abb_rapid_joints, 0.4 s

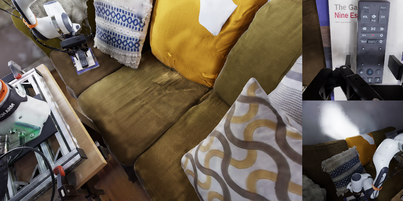R joints 43 70 13 -95 -27 156 -4, 288 485 199, -10 -6 -99, -97 23 9, 63. Camera 253 -470 893, 21 44 -87, 77 -63 -13
MoveAbsJ [43.1,70.1,13.0,-94.8,-26.6,156.4,-4.0], vmax, fine, tool0;
g_MoveTo 62.9;

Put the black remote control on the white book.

MoveAbsJ [43.1,61.6,12.8,-103.3,-27.2,157.9,-1.9], vmax, fine, tool0;
g_MoveTo 63.2;
